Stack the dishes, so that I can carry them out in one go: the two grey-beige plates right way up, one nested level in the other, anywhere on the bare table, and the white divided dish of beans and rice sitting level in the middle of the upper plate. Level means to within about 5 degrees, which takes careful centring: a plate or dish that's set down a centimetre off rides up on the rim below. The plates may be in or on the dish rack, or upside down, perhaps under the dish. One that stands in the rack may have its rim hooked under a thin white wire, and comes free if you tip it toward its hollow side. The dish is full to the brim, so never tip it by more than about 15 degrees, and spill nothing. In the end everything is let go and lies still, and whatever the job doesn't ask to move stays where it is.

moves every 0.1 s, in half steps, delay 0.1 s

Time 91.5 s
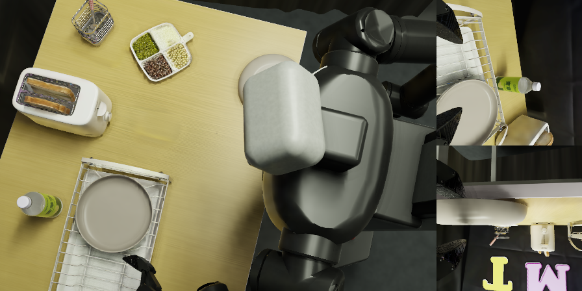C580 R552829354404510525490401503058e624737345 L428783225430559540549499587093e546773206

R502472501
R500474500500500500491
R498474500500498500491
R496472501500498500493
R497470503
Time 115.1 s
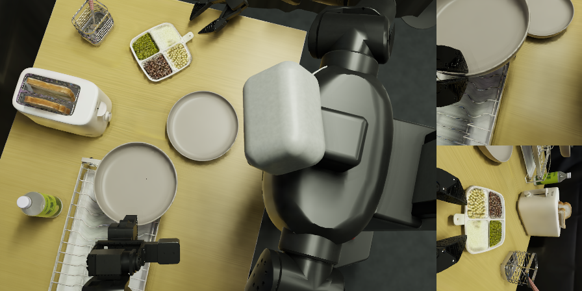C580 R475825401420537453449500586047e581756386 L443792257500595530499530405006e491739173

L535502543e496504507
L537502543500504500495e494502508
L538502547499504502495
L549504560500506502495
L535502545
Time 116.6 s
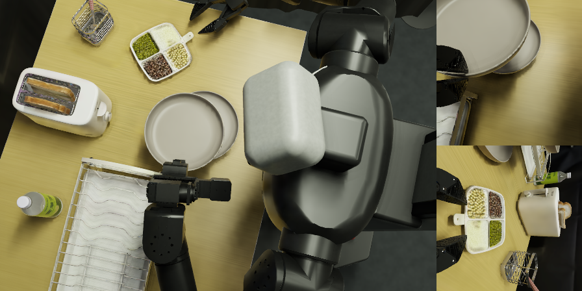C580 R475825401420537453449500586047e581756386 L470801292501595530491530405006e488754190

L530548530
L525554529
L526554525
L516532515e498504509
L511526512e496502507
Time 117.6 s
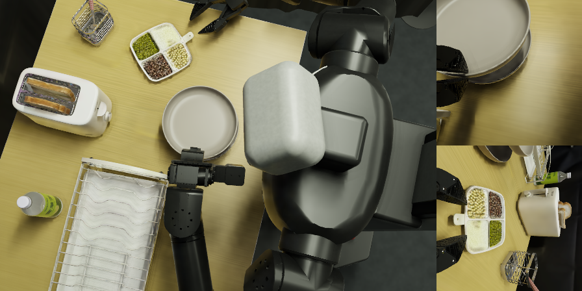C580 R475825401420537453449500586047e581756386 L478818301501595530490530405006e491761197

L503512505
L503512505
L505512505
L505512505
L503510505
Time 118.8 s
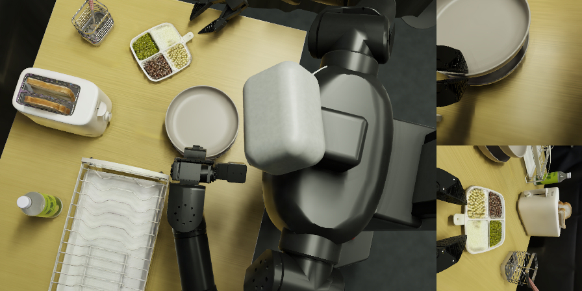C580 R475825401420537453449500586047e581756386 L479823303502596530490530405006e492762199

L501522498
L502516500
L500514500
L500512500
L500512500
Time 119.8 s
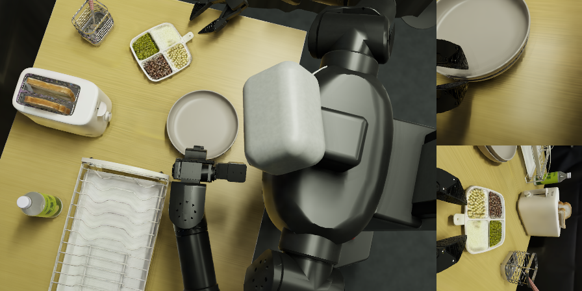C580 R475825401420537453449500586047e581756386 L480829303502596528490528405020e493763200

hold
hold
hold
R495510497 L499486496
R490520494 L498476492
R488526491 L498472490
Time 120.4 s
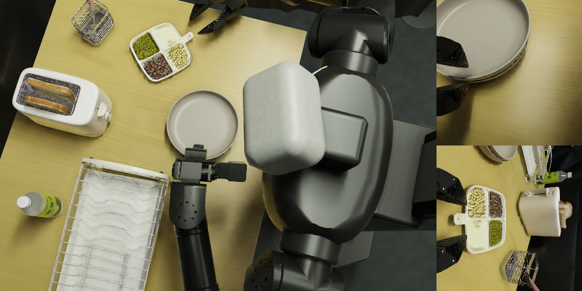C580 R474826401420537453450499586047e580756385 L480827303502596528491528404023e493763200

R488518495 L496480491
R488518495 L496478491
R488522495 L495474487
R488526493 L495470487
R488520495 L495476489
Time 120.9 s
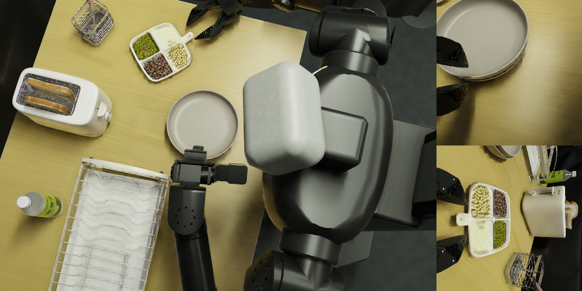C580 R472832399420537453449499586047e574760383 L480821301502596528491528404023e492762198

R490514494 L495478487
R490512494 L494478483
R490514494 L493476481
R491514496 L493474481
R495508497 L495484487
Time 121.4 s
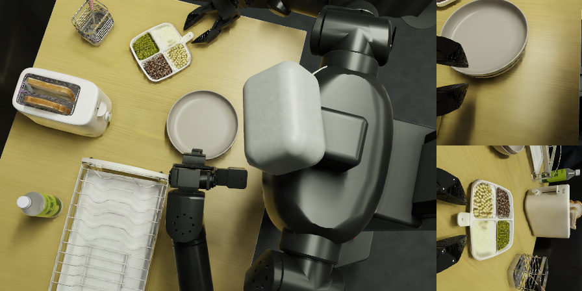C580 R469836398420537453449499586047e570762382 L479815297502596528491528404023e492759194

R496504499500500500489 L494486485
R498502499500500500489 L495482481
R497502497500500500491 L494478477e487476478
R498502499 L495478479e485474479
R498502499 L495482481
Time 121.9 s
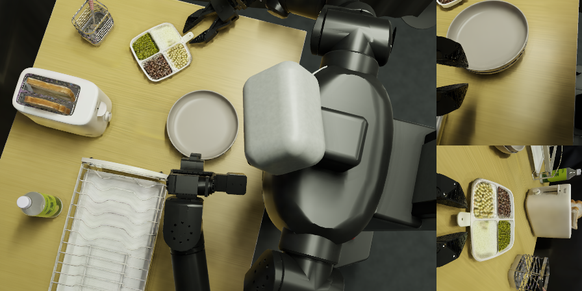C580 R468836398420537453449500586037e568763382 L479810293502596528491528404023e491756190

R495502497500500500494 L496482482
R495502495500500500494 L493480481
R493502497500502500495 L493480481
R493502497 L493484481
R495502495 L496486482
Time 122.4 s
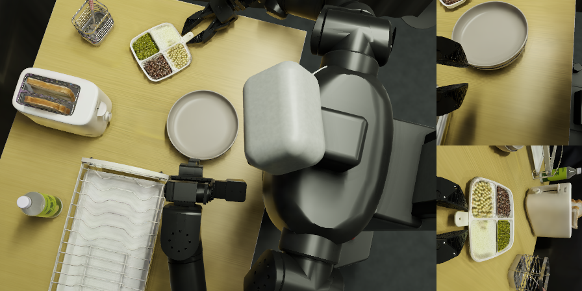C580 R467837397419537454450499587031e567763381 L478806289502596528491528405023e489752186

R495502497 L494486485
L498490490e489482490
R498500500500500500470 L497496495e490486494
R500500500500500498470
R500500500500500498478
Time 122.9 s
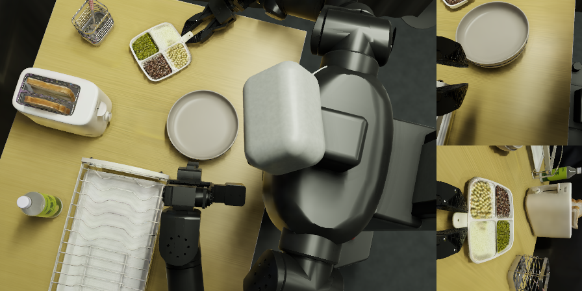C580 R466837396420537454450500587023e567763381 L477803287502596528491528404023e488749184

R500500500500500500478
R500500502500500500478
R500494500
R500488500
R500490502
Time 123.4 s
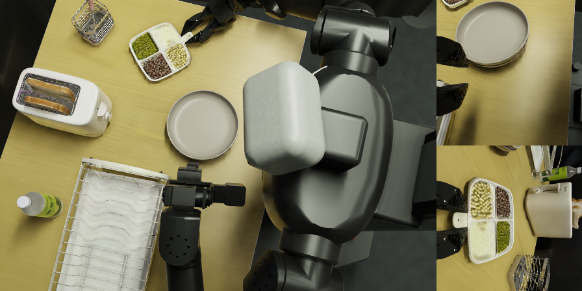C580 R466837396420538453450500587023e568763381 L477803287502596528491528404023e488749184

R499486502
R497484503
R497482503
R497484503
R497484503 Le491490498
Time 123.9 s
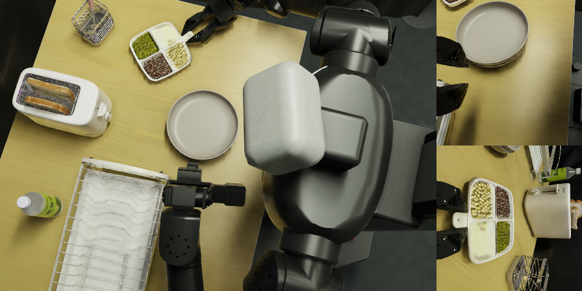C580 R467835396420538453450501586023e571762382 L477803287502596528491528404023e488749184

R497486503 Le489490498
R497486503
R497484503
R495482505
R495484503
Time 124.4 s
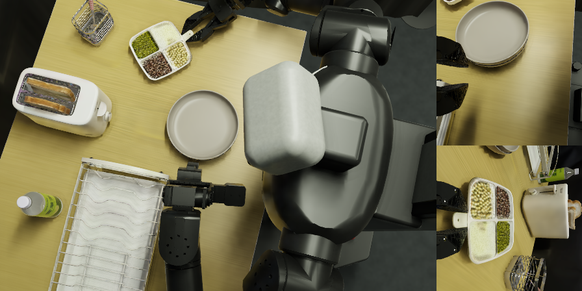C580 R467833396420538453450501586023e573761383 L477803287502596528491528404023e487748183

R497484503
R497484503
R497484503
R497486503
R497490503
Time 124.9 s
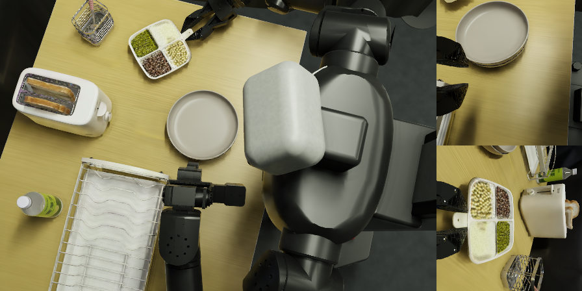C580 R467831396420538453450501586023e575760383 L477803287502596528491528404023e487748183

R497492503e499506494
R497492503e499506494
R496492501
R496494501
R496496501
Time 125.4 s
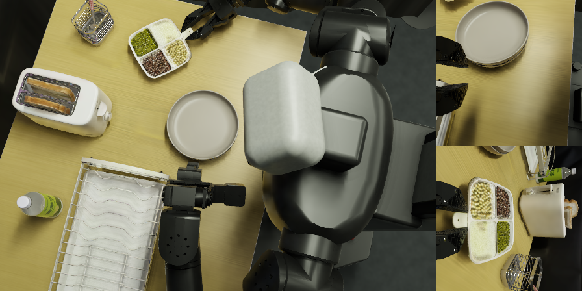C580 R467830396420538454450500587023e575760383 L477803287502596528491528404023e487748183

R498496500
hold
hold
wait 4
R504492491
R508486484500498500490
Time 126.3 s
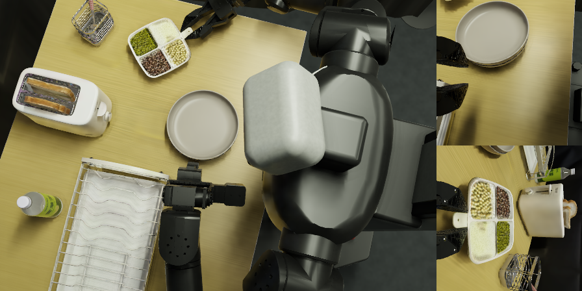C580 R466829396420537453450500587023e576760383 L477803287502596528491528404024e487748183

R512480481
R513480485500498500490
R512480483
R506488490
R507488488500498500490
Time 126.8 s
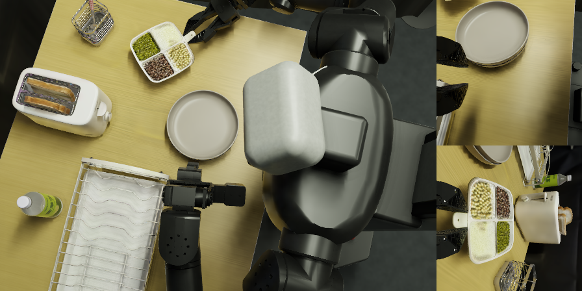C580 R469825391421537452448500586023e582758383 L477803287502596528491528404024e487748183

R511486485
R512484481500498502490
R514484480
R512484483500498500490
R512488481
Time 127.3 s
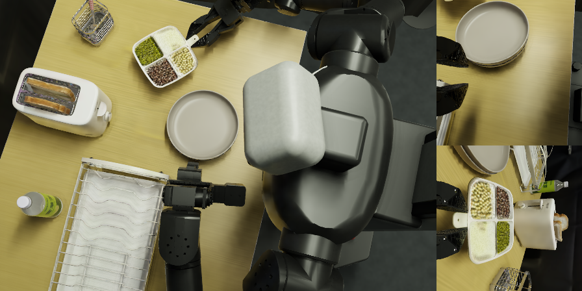C580 R472822386421537450447500585023e587755382 L477803287502596528491528404024e487748183

R511490479500498500490
R515492476
R515492476500498500490
R513492478
R513496478502498500490
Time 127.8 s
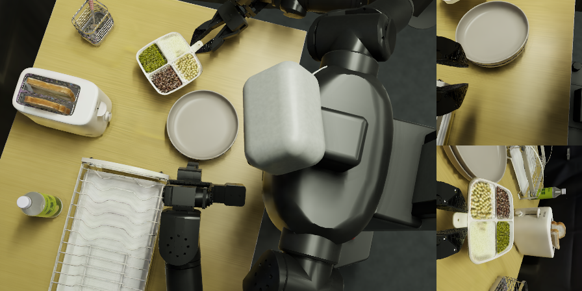C580 R475819381422537449445501584023e592753382 L477803287502596528491528404024e487748183

R513500478
R514500474500496500490e515502486
R514500474e515502484
R514498474
R509500486
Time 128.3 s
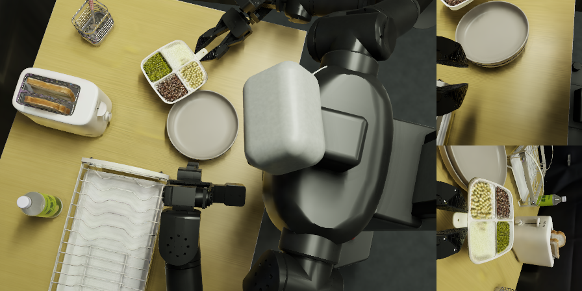C580 R479819374423537447443500582022e596752380 L477803287502596528491528404024e487748183

R509500486
R511498479500498500490
R516500472
R514500474500498500490
R514500474
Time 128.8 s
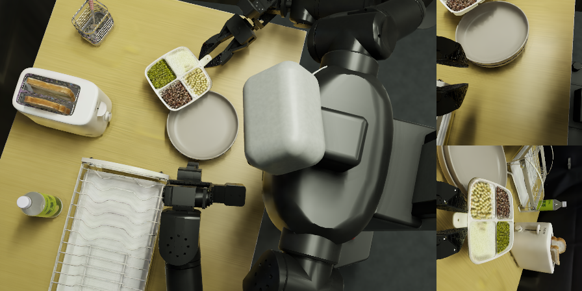C580 R482819369424537446442500582022e599751378 L477803287502596528491528404024e487748183

R508498482
R510500481500498500490
R511500477
R514500472498498500490
R516500472498496500490
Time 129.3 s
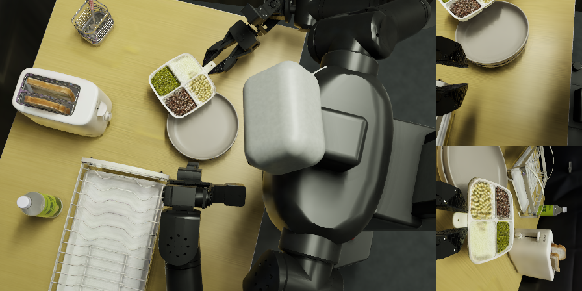C580 R484819364425537446441500581022e602750376 L477803287502596528491528404024e487748183

R516500472
R510500481e509502486
R510500481e508504484
R510500479500498502490
R514498474
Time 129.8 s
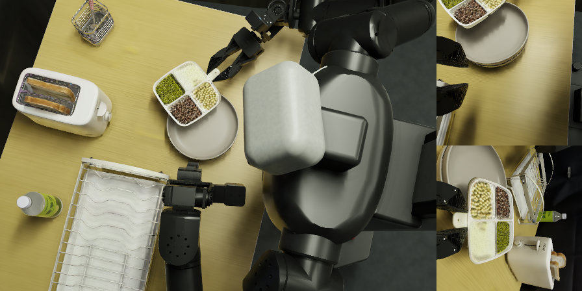C580 R488819359426537444440500580022e604749374 L477803287502596528491528404024e487748183

R514500472
R516500472500498500490
R510500481
R508498482
R511498477
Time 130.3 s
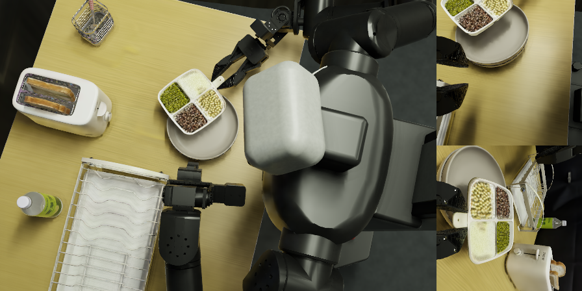C580 R491819353427537443438500579022e607748372 L477803287502596528491528404024e487748183

R514500472498498500490
R513500476
R510500479
R510500479500498500490
R508500484
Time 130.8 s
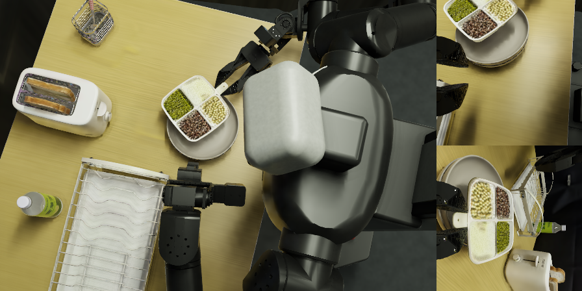C580 R494819348427537442438500578022e609747370 L477803287502596528491528404024e487748183

R507498486
R507498486
R507498484
R505500486498498500490
R505500488
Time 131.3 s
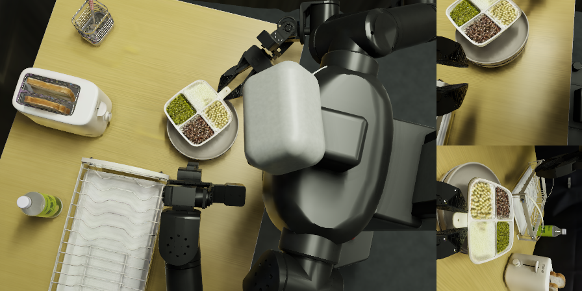C580 R495819345428537441437500578022e610746369 L477803287502596528491528404024e487748183

R504500491
R504500489
R505500488
R505498488
R504498489
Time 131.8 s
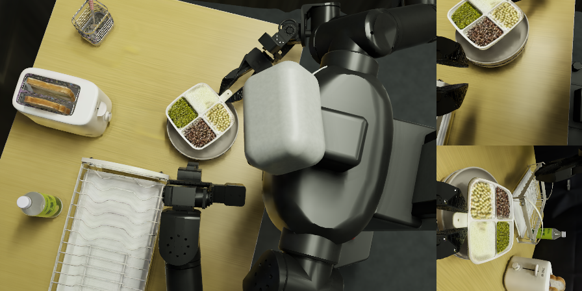C580 R496819343428537441436500577022e611746368 L477803287502596528491528404024e487748183

R504498489
R505500488500498500490
R505500488
R504498489
R504498491
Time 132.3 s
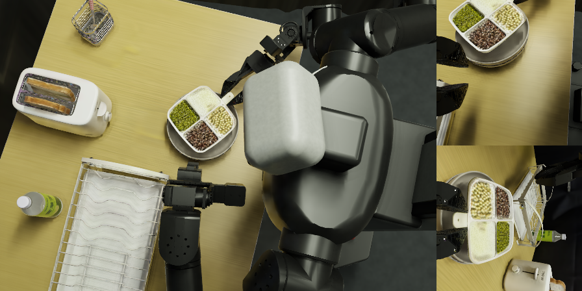C580 R498819341429537440436500577022e611746368 L477803287502596528491528404024e487748183

R503500493
R501500496
hold
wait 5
R500506500
R498510500501500498490
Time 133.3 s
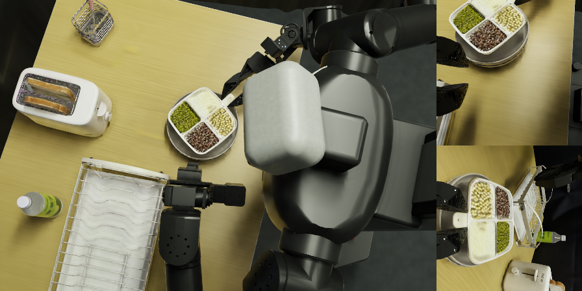C580 R498819340429536440436500577022e612745368 L477803287502596528491528404024e487748183

R498512500
R496510499501498498490
R498510500
R498510500501500498490
R500510500
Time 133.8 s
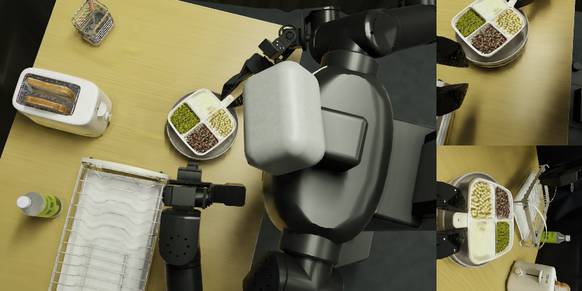C580 R498822340430539440436501577022e611746368 L477803287502596528491528404024e487748183

R498508500501500498490
R496508501
R496508499504498499490
R498510500
R498510500
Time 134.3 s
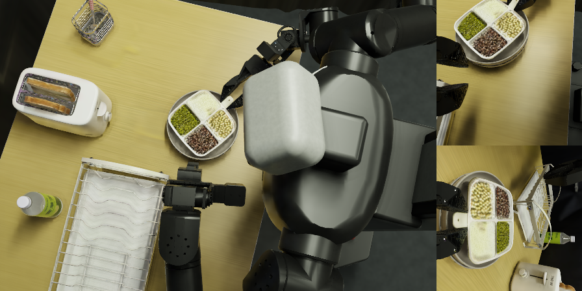C580 R497824340430541441435500576022e610747368 L477803287502596528491528404024e487748183

R499510502
R498508500
R500502500500500500514
R500498500500500500514
R500498500500500500513
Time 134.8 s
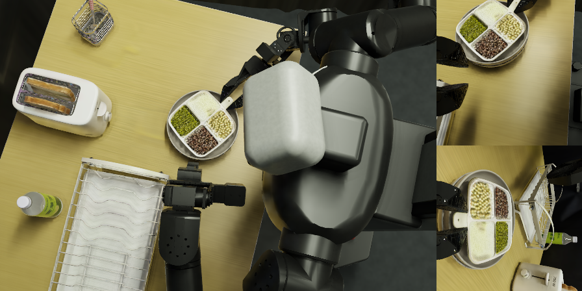C580 R497826340430541441435500576027e609748368 L477803287502596528491528404024e487748183

R500502502500500498505
R502504501
R502504501
R502504501
R502504501
hold
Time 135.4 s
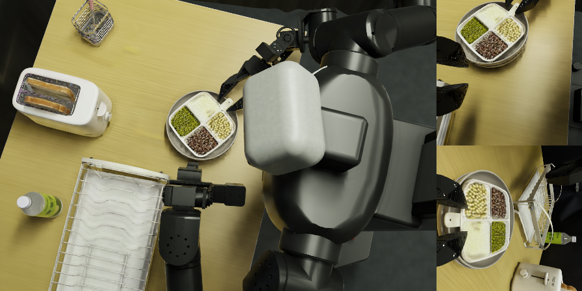C580 R497825340430541441435500576035e610748368 L477803287502596528491528404024e487748183

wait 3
R505490505
R511480510
R513474511
R515476511
R514478509
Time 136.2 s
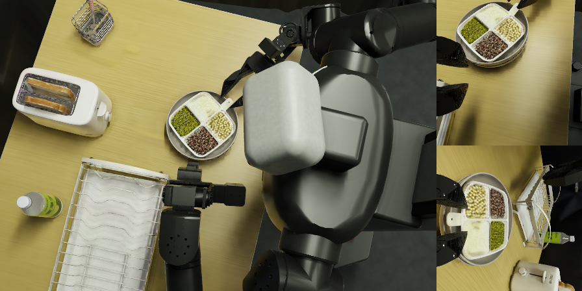C580 R499822342431541441435501576035e612745369 L477803287502596528491528404024e487748183

R512478507500500500517
R510474506500500500517
R510472508500500500513
R512472507
R512474507
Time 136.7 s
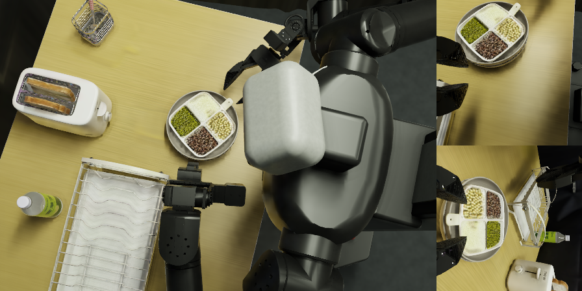C580 R502816344431541441435501576051e615739370 L477803287502596528491528404024e487748183

R512474507
R510476508
R510476508500500500518e514484490
R510474508500500500518e514484489
R510470508499502502514
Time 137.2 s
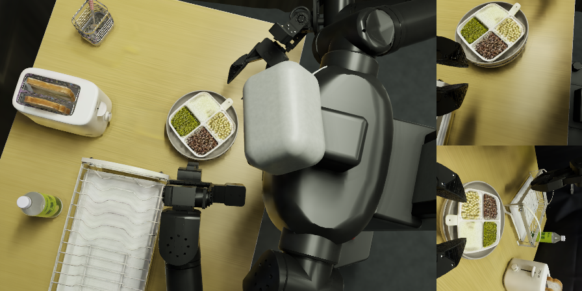C580 R504810346431541440435501576060e618734370 L477803287502596528491528404024e487748183

R510472508500500500505
R510474508
R510470508
R512472507
R508480506
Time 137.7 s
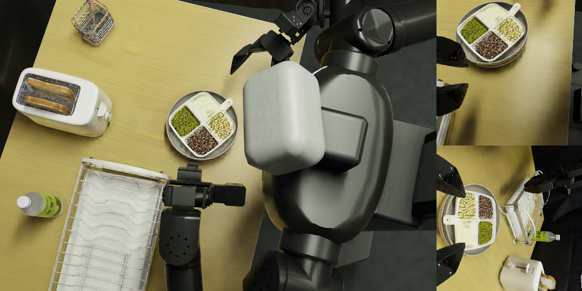C580 R507803348431541440435500576070e621729369 L477803287502596528491528404024e487748183

R503492503
hold
hold
hold
hold
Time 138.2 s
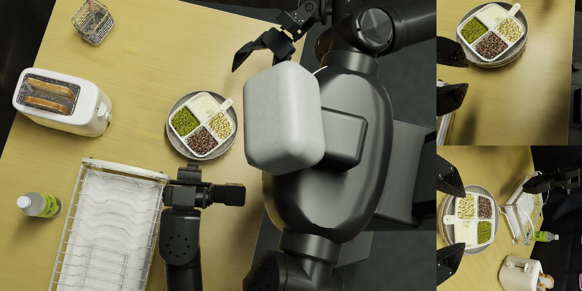C580 R508801349431541441435500576070e621728369 L477803287502596528491528404024e487748183

hold
hold
hold
hold
hold
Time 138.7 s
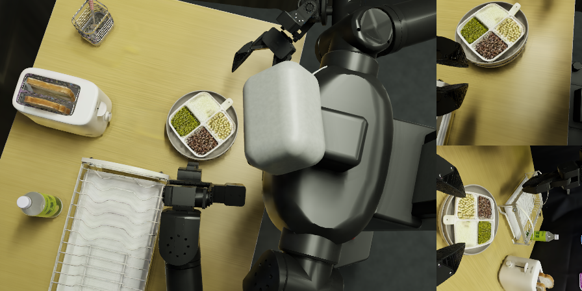C580 R508801349431541441435500576070e621728369 L477803287502596528491528404024e487748183

hold
hold
hold
hold
hold
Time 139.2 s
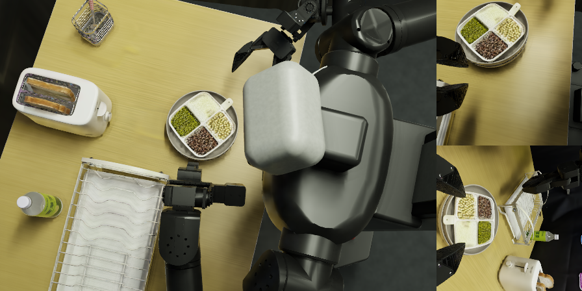C580 R508801349431541441435501576070e621728369 L477803287502596528491528404024e487748183

done
